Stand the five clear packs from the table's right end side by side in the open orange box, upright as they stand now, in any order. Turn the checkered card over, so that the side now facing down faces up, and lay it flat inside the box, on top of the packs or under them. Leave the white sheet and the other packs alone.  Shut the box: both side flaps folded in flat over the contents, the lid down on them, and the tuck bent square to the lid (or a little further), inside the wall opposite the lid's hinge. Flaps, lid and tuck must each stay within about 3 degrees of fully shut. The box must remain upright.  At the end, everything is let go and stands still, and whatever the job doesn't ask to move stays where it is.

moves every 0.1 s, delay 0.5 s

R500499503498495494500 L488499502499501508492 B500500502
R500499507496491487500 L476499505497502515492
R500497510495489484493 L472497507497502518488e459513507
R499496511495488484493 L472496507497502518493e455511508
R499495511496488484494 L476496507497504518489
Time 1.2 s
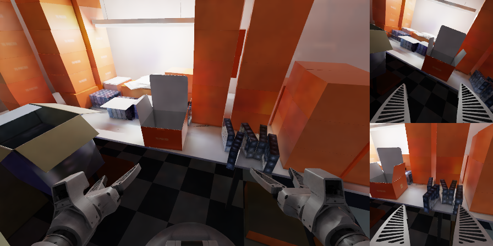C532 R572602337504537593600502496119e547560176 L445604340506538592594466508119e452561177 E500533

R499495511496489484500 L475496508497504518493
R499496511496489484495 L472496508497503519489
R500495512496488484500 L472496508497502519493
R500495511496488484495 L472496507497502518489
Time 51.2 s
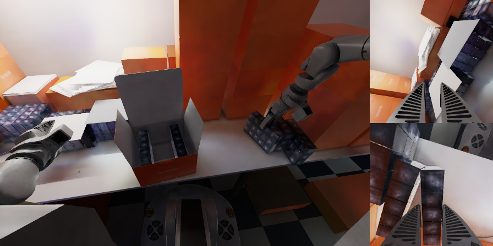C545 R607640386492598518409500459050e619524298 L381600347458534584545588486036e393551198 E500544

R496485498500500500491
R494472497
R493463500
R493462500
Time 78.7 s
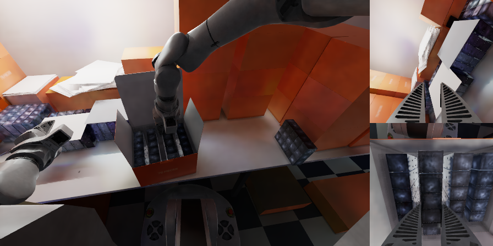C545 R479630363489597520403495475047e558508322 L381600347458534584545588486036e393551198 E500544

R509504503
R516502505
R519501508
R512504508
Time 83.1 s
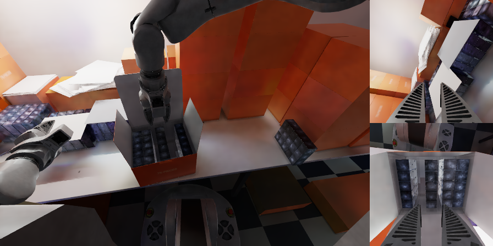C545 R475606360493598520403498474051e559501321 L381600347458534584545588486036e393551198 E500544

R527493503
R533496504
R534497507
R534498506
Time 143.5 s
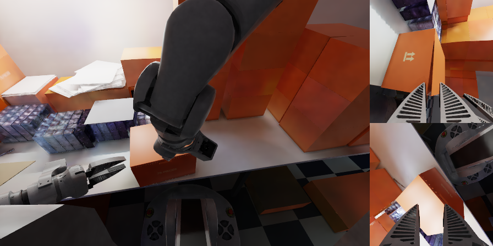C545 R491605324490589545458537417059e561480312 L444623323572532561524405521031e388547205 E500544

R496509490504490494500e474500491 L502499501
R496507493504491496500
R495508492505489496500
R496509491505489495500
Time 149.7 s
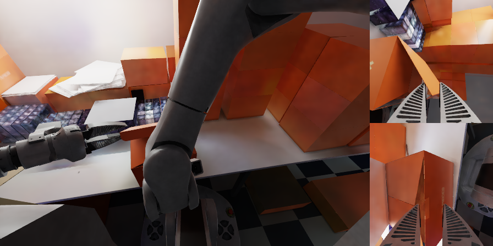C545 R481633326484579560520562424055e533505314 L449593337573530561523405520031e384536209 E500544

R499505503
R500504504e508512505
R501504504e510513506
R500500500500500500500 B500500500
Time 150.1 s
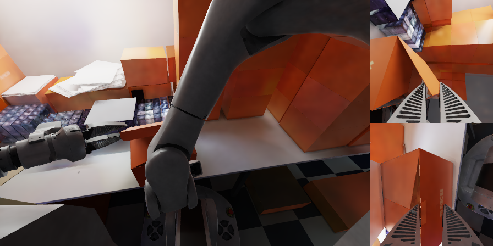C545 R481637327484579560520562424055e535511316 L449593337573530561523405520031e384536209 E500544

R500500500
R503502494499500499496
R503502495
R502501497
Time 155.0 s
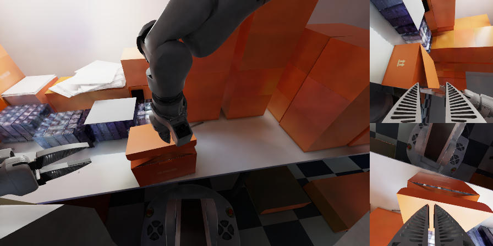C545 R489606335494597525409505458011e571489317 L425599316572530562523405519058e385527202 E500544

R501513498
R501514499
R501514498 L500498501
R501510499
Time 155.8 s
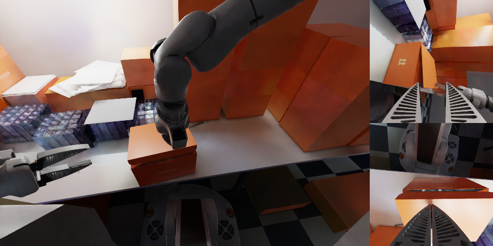C545 R490616337494598520403499475000e572496319 L425600315573531561524405520058e384523204 E500544

R501508501
R501507501
R500505501
R500503501
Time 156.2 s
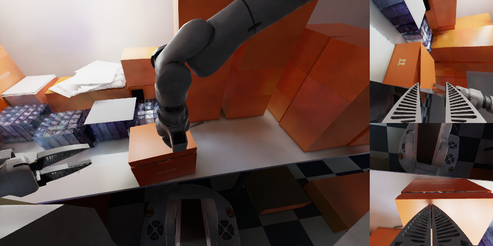C545 R490618336494598520403500475000e572498320 L425599315573531561524405520058e384522204 E500544

R500502502
R500502502
R500502502
hold
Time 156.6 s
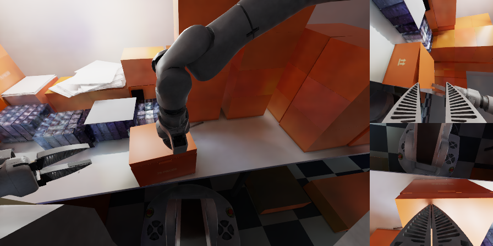C545 R491620336494598520403500475000e571499320 L425599315573531561523405520058e384522204 E500544

hold
hold
hold
R500503502
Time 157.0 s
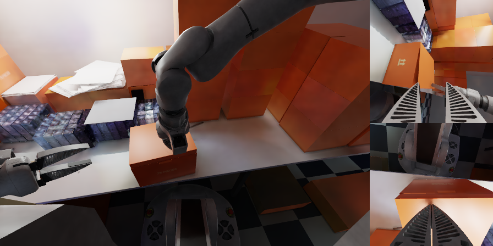C545 R490621336494598520403500475000e571499320 L425599315573531561523405520058e384522204 E500544

R500506503
R500507503
R499505501
R499504500
R500505500
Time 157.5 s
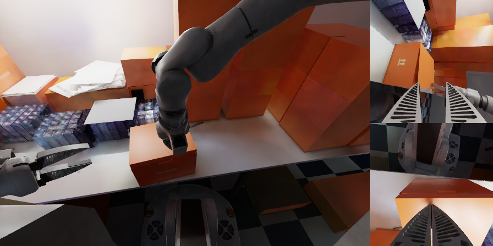C545 R490621336495598520403500475000e571499320 L425599315573531561523405520058e384522204 E500544

R500504500
R500504499
R500504500
R500503500
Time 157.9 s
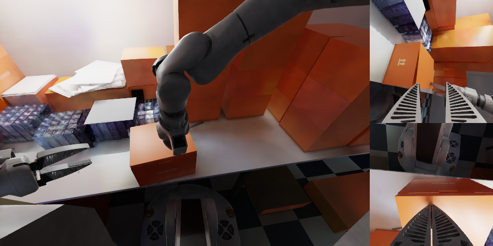C545 R490623337495598520403500475000e571501321 L425599315573531561523405520058e384522204 E500544

hold
hold
hold
R500502500
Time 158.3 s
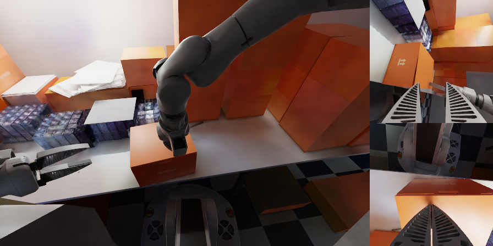C545 R490625337495598520403500475000e570501321 L425599315573531561523405520058e384522204 E500544

R500504500
R500505499
R500505499
R500503500
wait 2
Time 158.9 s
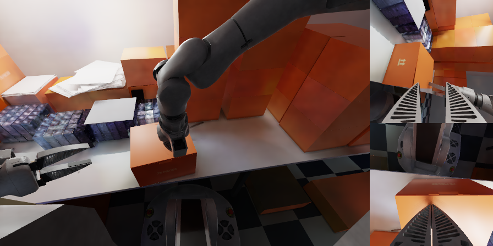C545 R490626337495598520403500474000e570502321 L425599315573531561523405520058e384522204 E500544

hold
R502480502500500500514
R504459503500500500509
R510448507500500501531
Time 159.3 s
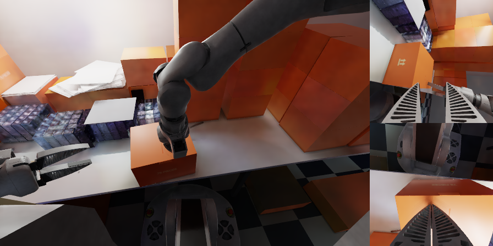C545 R490627337495598520403500475000e570502321 L425599315573531561523405520058e384522204 E500544

R517449511500500500524
R520448513500500500540
R519449513500500501530e526480486
R511467509500500501516
R503487503
R499496498
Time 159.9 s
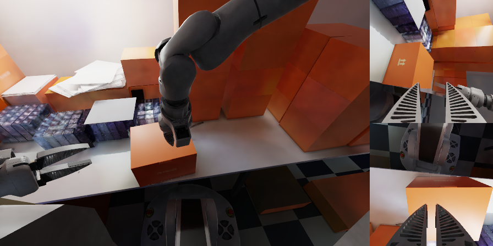C545 R493613339494598520403500474025e575495319 L425599315573531561523405520058e384522204 E500544

R499497498
R499497498
R499497498
R499498499
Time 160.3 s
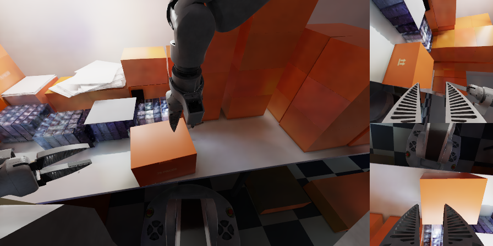C545 R500599344494598520403499474059e583489315 L425599315573531561523405520058e384522204 E500544

hold
hold
hold
hold
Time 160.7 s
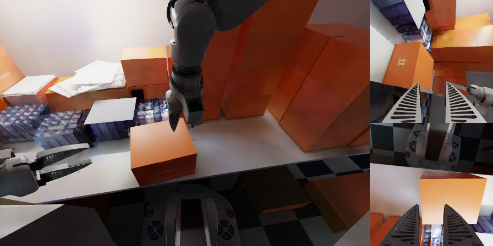C545 R499598343494598520403499474059e583489314 L425599315573531561523405520058e384522204 E500544

hold
hold
hold
hold
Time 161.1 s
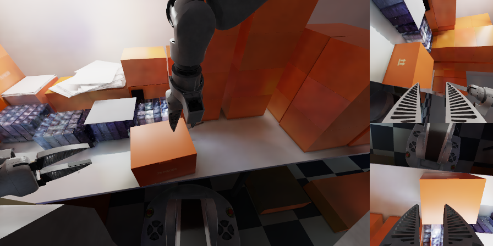C545 R499598343494598520403499474059e583488314 L425599315573531561523405520058e384522204 E500544

hold
hold
hold
hold
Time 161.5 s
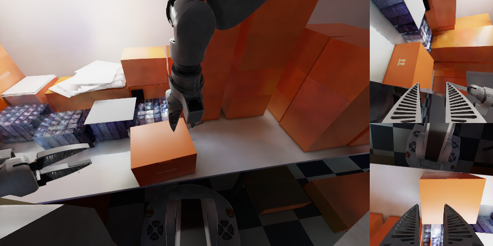C545 R499598343494598520403499474059e583488314 L425599315573531561523405520058e384522204 E500544

hold
hold
hold
hold
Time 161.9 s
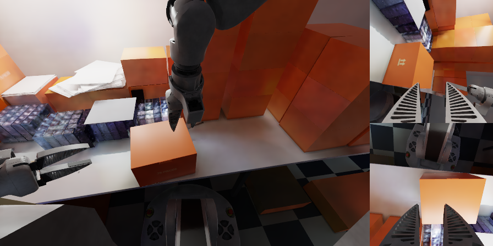C545 R499598343494598520403499474059e583488314 L425599315573531561523405520058e384522204 E500544

done
